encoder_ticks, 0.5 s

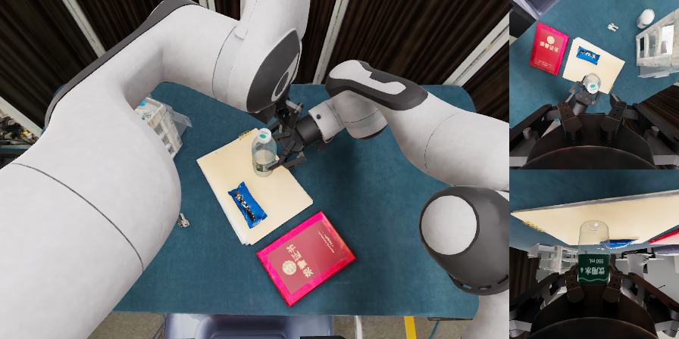R joints -25 53 28 -91 39 99 -1, 564 -63 96, -39 86 -34, -91 -42 0, 56. L joints -32 17 4 -96 -1 113 142, 567 -59 294, 0 0 -100, 58 82 0, 70. Camera 237 -28 856, 35 -1 -93, -2 -100 0
1767,2657,2363,1008,2486,3179,2034,56,1686,2242,2089,957,2035,3332,3666,70

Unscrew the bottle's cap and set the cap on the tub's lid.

1767,2657,2364,1008,2484,3179,2037,16,1686,2253,2088,901,2035,3399,3662,56
